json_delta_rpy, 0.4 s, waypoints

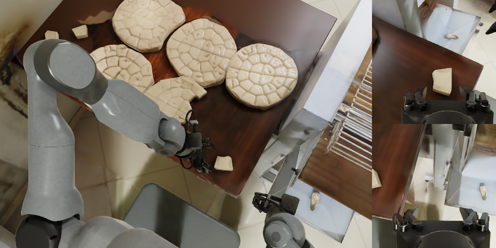R 371 -217 63, 37 7 -93, 21 -98 0, 81. L 395 6 68, 26 -47 -84, -88 -48 0, 67. Camera 133 -38 1217, 27 16 -95, 51 -86 0

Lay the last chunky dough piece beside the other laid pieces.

{"right": {"position": {"x": 0.0, "y": -0.2, "z": 0.0}, "rotation": {"roll": 0.0, "pitch": 0.1, "yaw": 0.0}, "grip": 0.92}, "left": {"position": {"x": 17.1, "y": -28.8, "z": -48.0}, "rotation": {"roll": 2.1, "pitch": 1.3, "yaw": -1.0}, "grip": 0.69}}
